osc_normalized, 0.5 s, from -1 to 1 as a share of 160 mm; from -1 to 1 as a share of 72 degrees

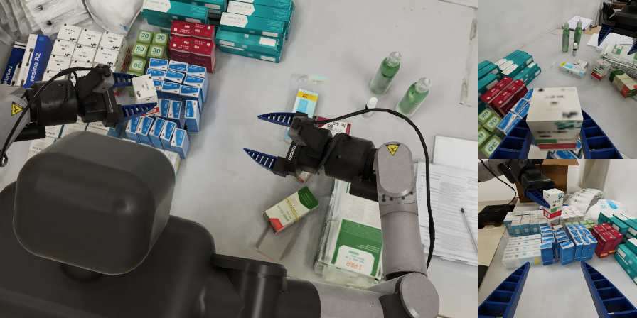R 347 -158 214, 13 94 -30, 99 -14 -1, 73. L 378 88 215, 47 -80 -37, -85 -52 4, 50. Camera -39 -217 1338, 28 7 -96, 25 -97 0

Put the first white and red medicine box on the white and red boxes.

[-0.012, -0.670, -0.467, -0.219, 0.052, -0.192, -0.44, 0.405, 0.497, 0.042, 0.021, 0.066, 0.396, 0.84]
